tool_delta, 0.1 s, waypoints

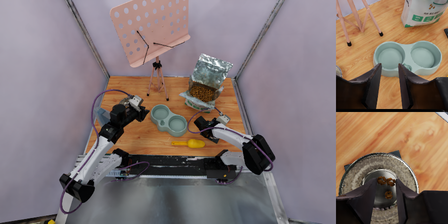R 319 877 386, 66 55 51, 63 -4 -77, 32. L -137 691 431, 60 26 75, 78 0 -63, 30. Camera 941, -1 86 51, 100 1 0

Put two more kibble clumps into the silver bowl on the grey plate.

R489491505502500502512 L500500500498500501501
